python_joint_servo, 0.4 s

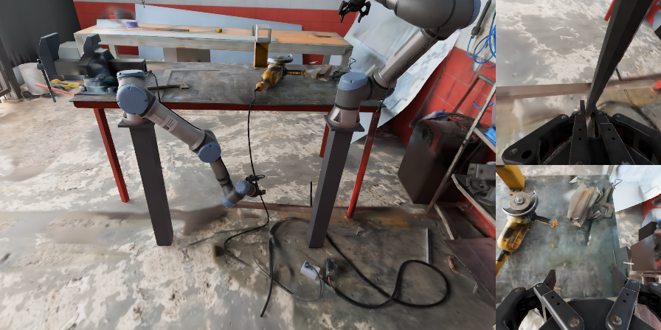R joints -72 -55 -113 -76 82 15, 380 -558 1300, 46 -1 -89, 0 -100 1, 88. L joints -163 -225 -27 22 118 -54, 180 -127 275, 61 -41 -67, -27 -91 30, 10. Camera -1255 0 1493, 82 -2 -57, -1 -100 2
right.servo_j([-1.261, -0.958, -1.973, -1.323, 1.424, 0.263])
right.gripper.move(0.088)
left.servo_j([-2.850, -3.924, -0.466, 0.379, 2.064, -0.948])
left.gripper.move(0.010)

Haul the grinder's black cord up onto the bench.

left.servo_j([-2.847, -3.720, -0.855, 0.548, 2.044, -0.885])
left.gripper.move(0.000)
